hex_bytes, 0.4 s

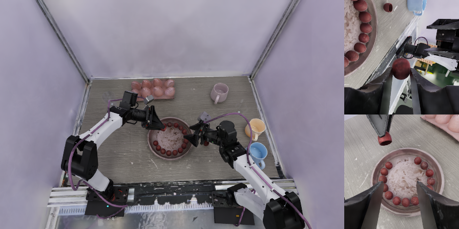R 82 788 366, -85 23 48, 51 9 86, 54. L -52 804 402, 90 43 3, 43 -90 -10, 29. Camera 1002, 0 86 50, 100 0 0

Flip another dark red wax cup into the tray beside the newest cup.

67C9557556C44D88D260086C65782DB408AB84CBD4
